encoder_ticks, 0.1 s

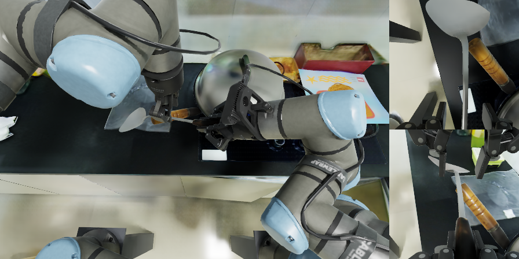R joints -43 -61 -139 -24 105 -23, 330 -38 264, 29 70 -65, 95 -29 12, 22. L joints -107 -80 -98 -93 90 -92, 351 47 299, 0 2 -100, 96 -27 0, 45. Camera 86 -20 727, 45 1 -90, 2 -100 0
1559,1356,463,1774,3248,1784,22,825,1143,930,987,3066,997,45

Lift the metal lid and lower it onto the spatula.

1525,1414,456,1739,3236,1792,0,788,1133,970,975,3105,998,45
